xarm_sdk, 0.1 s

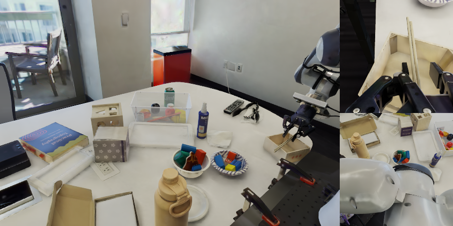R 312 -437 83, 3 77 -63, 100 -3 0, 36. Camera 40 528 644, 66 -59 -48, -66 -75 3
arm.set_servo_cartesian([312.0, -436.9, 83.1, 179.8, -50.8, 88.3])
arm.set_gripper_position(352)

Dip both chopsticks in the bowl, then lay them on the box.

arm.set_servo_cartesian([308.7, -450.9, 141.7, 179.9, -50.1, 88.2])
arm.set_gripper_position(499)
